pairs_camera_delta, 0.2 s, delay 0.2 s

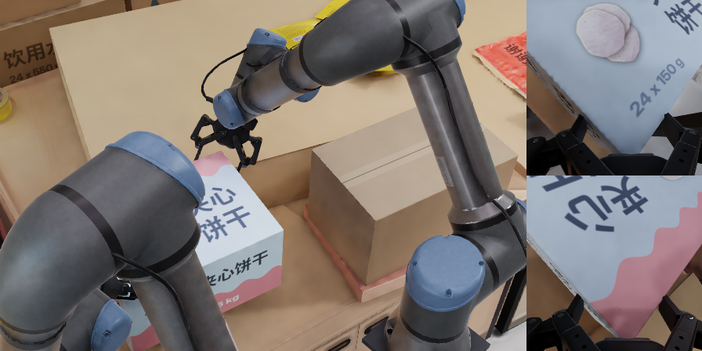R -106 -12 1718, -38 88 27, -92 -38 -5, 88. L -246 221 1488, 35 20 92, 94 -1 -35, 88. Camera 1311, 0 -70 -71

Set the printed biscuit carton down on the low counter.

R: position x=-21 y=+22 z=+7 rotation rx=-0.3 ry=-0.6 rz=-0.1 grip=-1 | L: position x=-11 y=+16 z=+12 rotation rx=+0.7 ry=-0.3 rz=-0.5
